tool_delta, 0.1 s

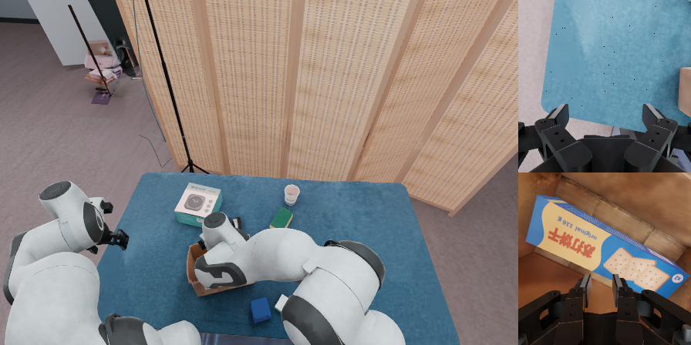R -117 1032 388, 2 100 -10, 75 5 66, 26. L -486 852 389, 0 100 0, 99 0 15, 85. Camera 1129, 1 76 65, 100 -1 0

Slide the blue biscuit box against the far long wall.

R490489511503486546501 L500500500
